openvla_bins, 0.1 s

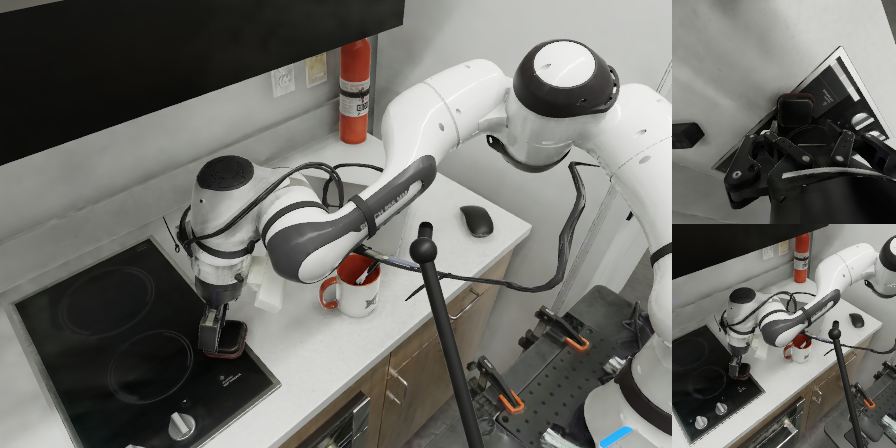R -207 182 814, -20 72 66, -5 67 -74, 81. Camera 741, 0 -74 -67

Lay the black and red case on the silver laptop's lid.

128 129 130 128 128 128 255
